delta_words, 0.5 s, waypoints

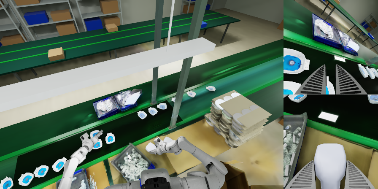R 79 1250 504, -42 85 31, 67 6 74, 80. L -419 1164 633, 19 49 85, 76 -62 18, 24. Camera 1300, -1 72 70, 100 2 0

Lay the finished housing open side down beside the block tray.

R left 2 down 16 away 6 tipaway 1 ccw 1 tipright 3 close 14 L left 65 down 40 near 11 tipnear 5 ccw 8 tipleft 8 open 2
